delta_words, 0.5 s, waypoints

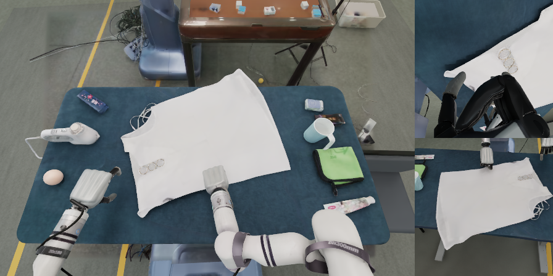R 2 728 89, -21 95 -21, -27 14 95, 8, tips -14 99 111, -31 109 138, -28 70 86, -43 79 73, -62 80 69. L -329 623 83, 39 91 11, 13 -18 98, 58, tips 22 84 128, 42 133 147, 33 78 77, 44 84 63, 57 82 49. Camera 745, -2 93 37, 100 2 0

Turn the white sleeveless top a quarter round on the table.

R left 63 away 24 tipnear 5 cw 17 tipleft 4 close 8t500500500 L right 50 down 28 away 14 tipnear 6 cw 4 tipleft 3 close 18t498505495i501491498
